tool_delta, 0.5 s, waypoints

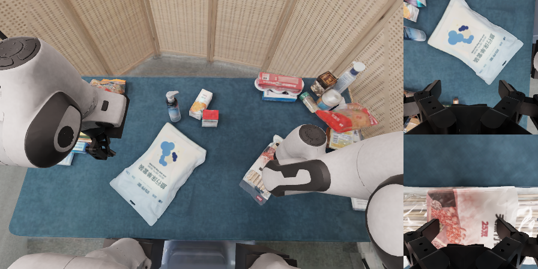R 286 853 214, 0 100 0, -64 0 -77, 85. L -238 545 217, 3 100 3, -9 3 -100, 85. Camera 871, -1 92 38, 100 1 0

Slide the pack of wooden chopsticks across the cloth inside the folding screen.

R502499501500500500499
